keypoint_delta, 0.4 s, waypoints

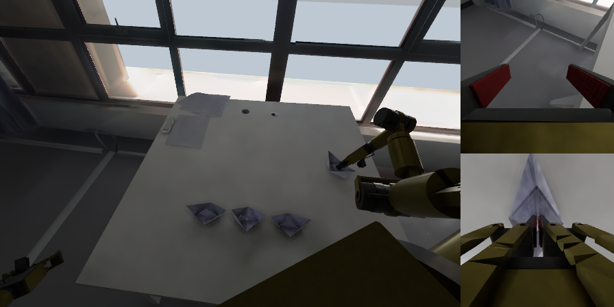R 520 778 678, -19 94 29, -84 0 -54, 3. L -624 778 263, -32 68 66, 91 1 43, 83. Base. Head -24 46. Camera 845, 0 71 70, 100 0 0

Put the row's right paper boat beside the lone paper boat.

R501495499504499503497499498 B500500500 E500500
